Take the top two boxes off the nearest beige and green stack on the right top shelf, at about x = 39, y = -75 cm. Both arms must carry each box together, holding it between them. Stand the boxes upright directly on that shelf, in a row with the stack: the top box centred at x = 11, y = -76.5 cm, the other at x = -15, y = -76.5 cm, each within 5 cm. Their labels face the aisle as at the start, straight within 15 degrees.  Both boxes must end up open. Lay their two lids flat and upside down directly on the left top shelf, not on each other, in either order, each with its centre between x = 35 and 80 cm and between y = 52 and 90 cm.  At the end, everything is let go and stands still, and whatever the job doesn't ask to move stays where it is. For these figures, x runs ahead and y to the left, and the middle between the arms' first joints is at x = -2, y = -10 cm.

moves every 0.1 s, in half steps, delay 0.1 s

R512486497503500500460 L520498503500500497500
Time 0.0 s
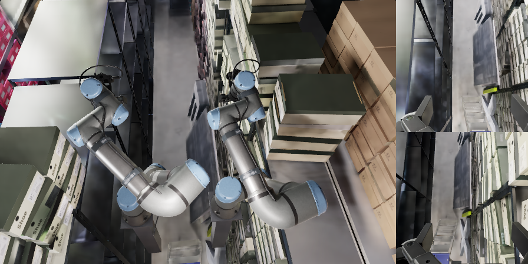C555 R546768478496590544599499511088 L404762467496587549600499509087

R525474497506500499460 L541498506502500494500
R559442492508502496460 L590494514504502485500
R581422489511502496468 L624490519506502479500
R605404484508504493483 L656488526503504472500
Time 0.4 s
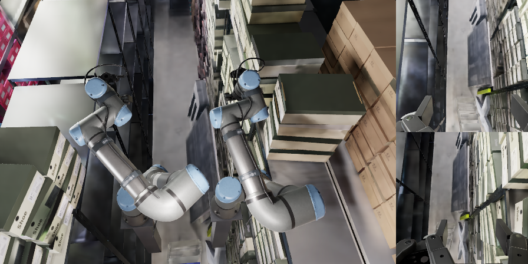C555 R555760477498588548599497510047 L418761469503586550599491509087

R609406485506504492493 L661488527505504471500
R615410485500506490500 L663490527503506470500
R617418486500506490500 L663488524501506468500
R619428485496508492500 L661490523500508467500
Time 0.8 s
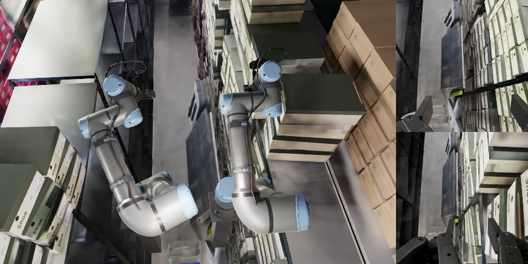C555 R576743474505587550599491507040 L448759474521583551596472505087

R621434487495508494500 L661488523500508467500
R624446486495510496500 L663488521498508466500
R625454487496508499500 L665488521495508466500
R627466486497508500500 L664486519495508466500
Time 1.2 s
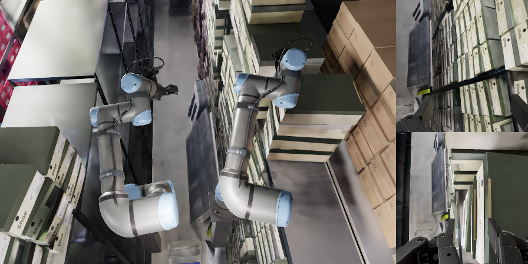C555 R601731471510588547599488501040 L481757479543576548587450501087

R628470487499508502500 L664484519497508468500
R631480484502508504500 L663484517495508466500
R632486485504508505500 L663482517494508468500
R635494482508506506500 L663482517494508468500
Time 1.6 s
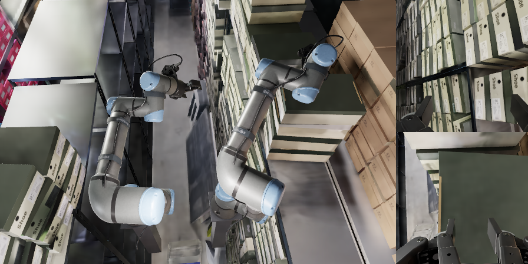C555 R625728468510587547599491496040 L511754482561566544574433498087

R636498483511506506500 L663482517496506469500
R640502478514504505500 L663484517495506466500
R640504478515504504500 L663484517495506466500
R641510474516502502500 L662486515495508466500
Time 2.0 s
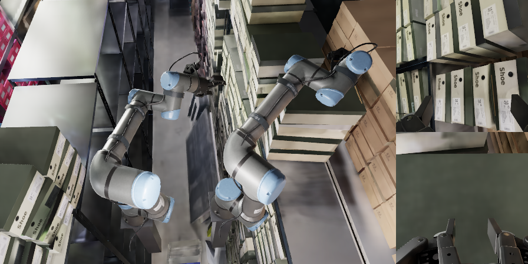C555 R651728465509583554600494492040 L542751485575553540558419498087

R641512474516502502500 L665486515495508466500
R643520474515500504500 L664488512494508465500
R645524475515500504500 L664490512494508465500
R644534476512498504500 L656496506494508465500
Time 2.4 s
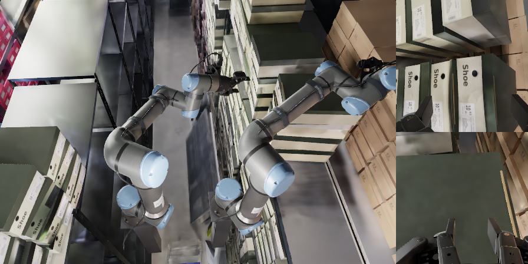C555 R677732460507578562600497492040 L572748488587536534539408498087

R639538480509496504500 L652500502494510465500
R604534486505496504500 L615504497495508474500
R573526490502496504500 L580504498497506480500
R532514494 L534502498499504492500
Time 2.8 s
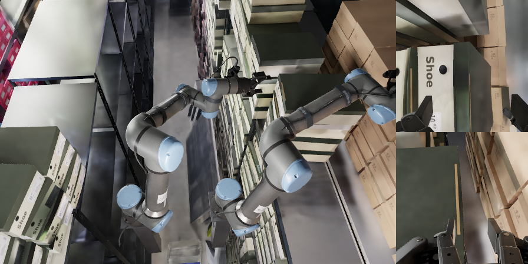C555 R694737457504576565600499494040 L590749488593523529525403499087

R514506498 L516502499
hold
hold
hold
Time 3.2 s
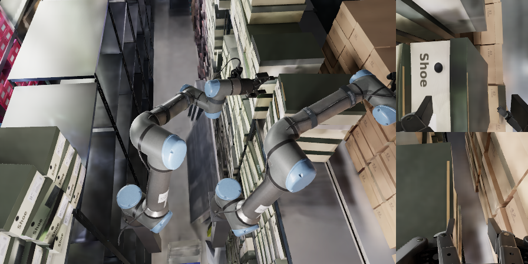C555 R696738457503576565600500494040 L592749487593522528523403500087

R501508506501500498461 L514502495
R500520513501500498461 L527504491
R502540524500500500462 L551512483
R501550531500500500477 L564514479
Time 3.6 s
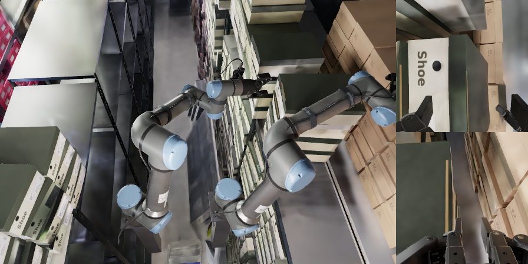C555 R696742459504576565600500494009 L596750486593522528523403499087

R503556535500500500492 L569516479
R502558537 L562514482
R501548531 L546508490
R502542527 L535502494
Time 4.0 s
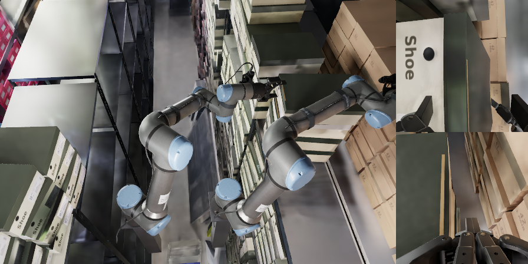C555 R697752466504576565600500494001 L608752483593522528523403499087

R502522514 L518488499
R502512507 L510478500
R502506501 L504464498
R502504501 L502454497
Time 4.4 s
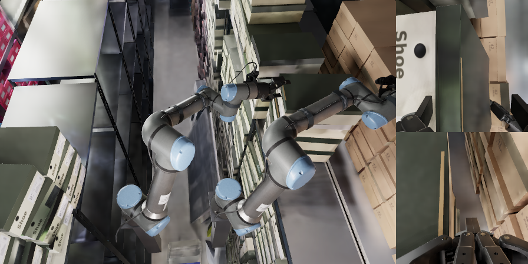C555 R697754467504576565600500494001 L610748483593522528523403500087

L502450497
L501450498
L501452498
L502456497
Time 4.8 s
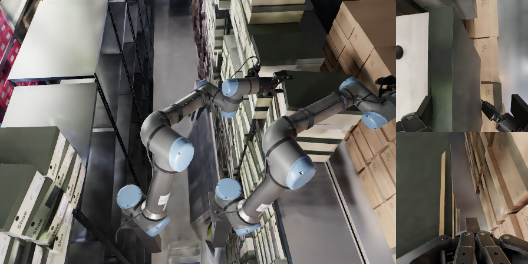C555 R697755467504576565600500494001 L611741483593522528523403499087

L508464496
L514472495
L525482497
L535494497
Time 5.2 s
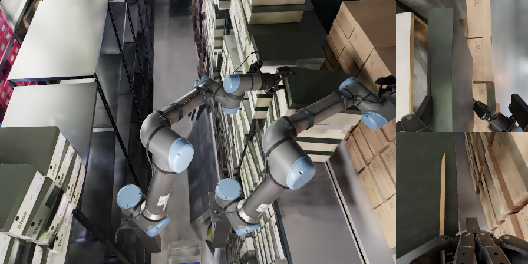C555 R697755467504576565600500494001 L613735482593522528523403499087

L534500498
L527502498
L513502500
L507500498
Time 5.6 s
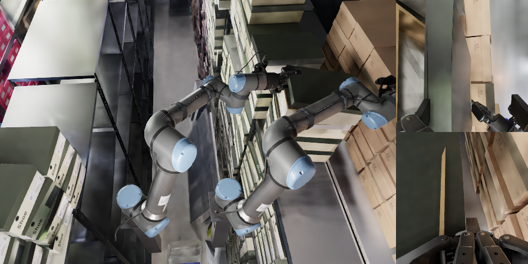C555 R697755467504576565600500494001 L618735482593522528523403499087

hold
hold
R499492494 L500500500500500500460
R500484487 L500500500500500500460
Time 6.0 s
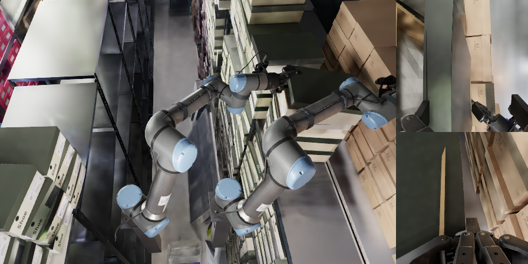C555 R697755467504576565600500494001 L618735482593522528523403499087

R497464468 L500500500500500500460
R496448452 L500500500500500500460
R495438421 L500500500500500500460
R494438400 L500500500500500500460
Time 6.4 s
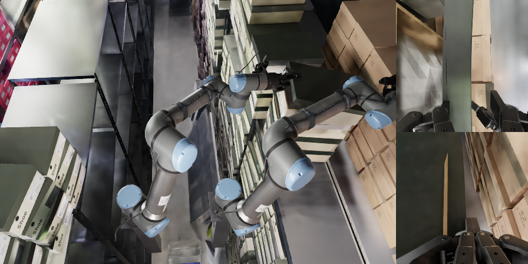C555 R697747460503576565600500495001 L618735482593522528523403499037

R492442376 L500500500500500500463
R490444372 L500500500500500500463
R492458398 L500498500500500497463
R495468428 L500494500499500494490
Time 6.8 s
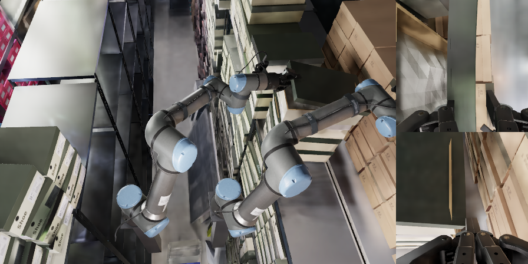C555 R695738437503576565600500495001 L618735482594521528522402499037

R497484468 L498480499499500484490
R498490483 L497470500498500476490
L498452496497500470490
L502442491496500469490
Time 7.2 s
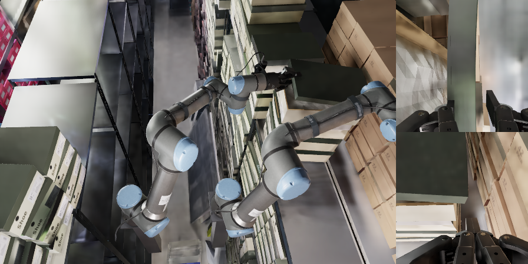C555 R695736434504576565600500494001 L618728481596507528507400500037

L503444487498500476490
L504456488499500482490
L502478494500500493490
L501492498
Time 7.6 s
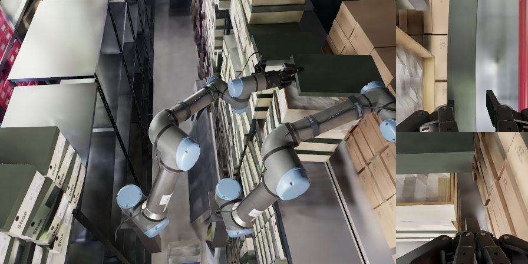C555 R695736434504576565600500494001 L618721480596498528497400501037

hold
hold
hold
L478496509507494500490
L458494518514488501490
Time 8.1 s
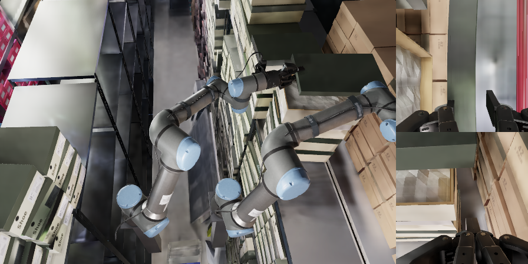C555 R695736434504576565600500494001 L618721480596498529497400500037

L408482545532474501490
L374476560540462503490
L343468574549450505490
L337464575549446505490
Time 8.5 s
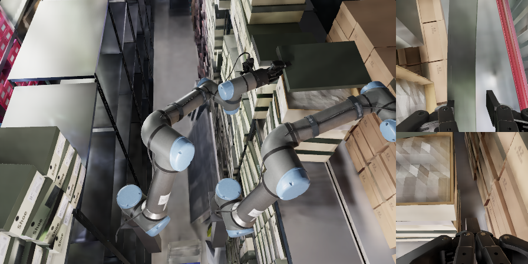C555 R695736434504576565600500494001 L598718490588491547502403477037

L332464578548444506490
L332468575545442507490
L331478573540440508490
L330484571537438508490
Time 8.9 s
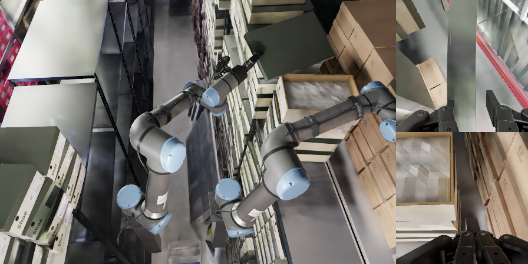C555 R695736434504576565600500494001 L563712505563475574522415452037

L328496570530436510490
L327504569527434513490
L328522567519434517490
L331532567515436519490
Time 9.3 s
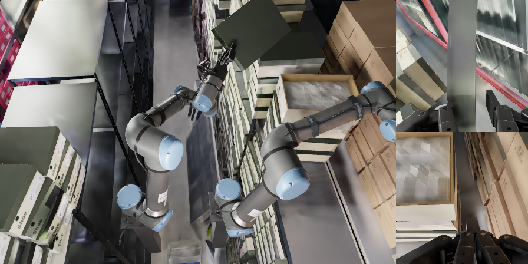C555 R695736434504576565600500494001 L535713517535466587546425452037

L336552566506436522490
L337560565505436524490
L341574563497438528490
L344580562493440530490
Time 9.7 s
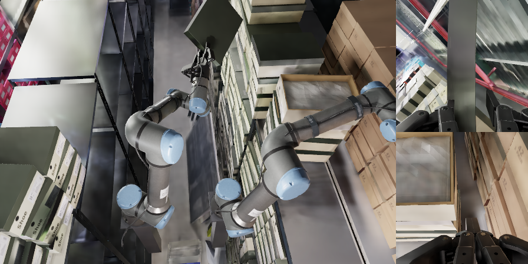C555 R695736434504576565600500494001 L502725530499466594575437478037

L348590558486442532490
L349594556485444533490
L353602554479446534490
L354602552475448536490
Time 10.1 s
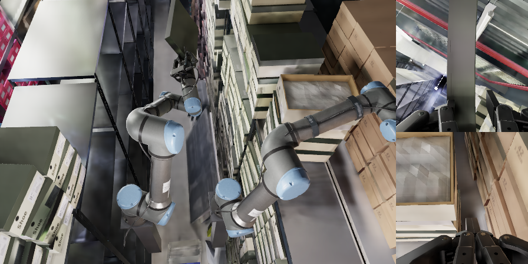C555 R695736434504576565600500494001 L477740539475472593587452509037

L357606549469450537490
L356606546466452537490
L356608544464454538490
L356608541461456538490
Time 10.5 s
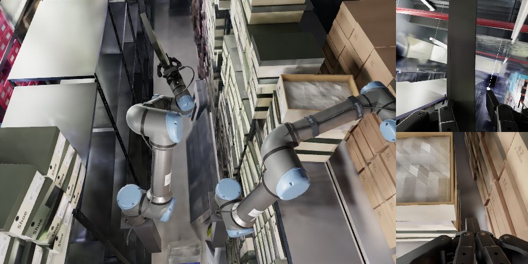C555 R695736434504576565600500494001 L451759548452482586587479544037

L354606540456458537490
L354606537455460536490
L352602536453462535490
L352602533452464536490
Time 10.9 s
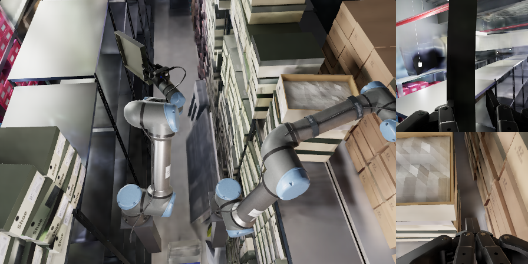C555 R695736434504576565600500494001 L424779554434491575574515566037

L349600530451466535490
L348600528449468534490
L347600526446470532490
L348600525444470530490
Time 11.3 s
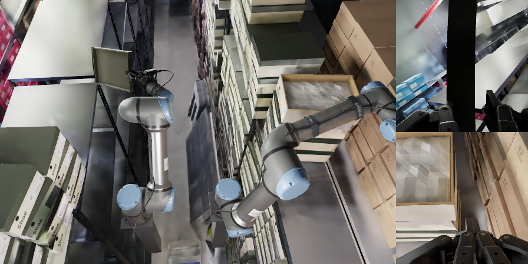C555 R695736434504576565600500494001 L396797560421498562552551568037

L346600524444472530490
L347600522444474530490
L350604519443476529490
L354608517441476528490
